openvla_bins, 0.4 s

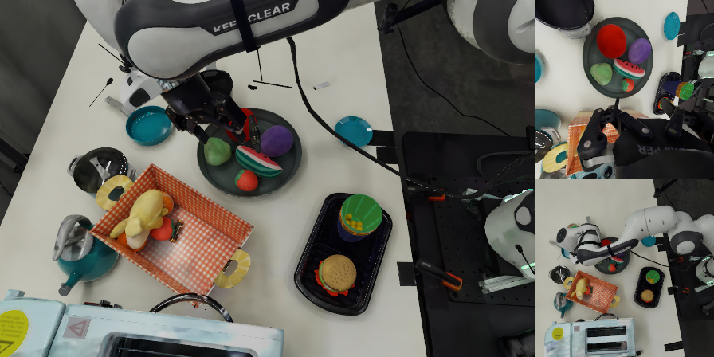R -85 -74 677, 40 55 73, 86 4 -50, 88. Camera 731, 0 -46 -89

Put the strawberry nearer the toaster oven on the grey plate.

128 128 128 128 128 128 254
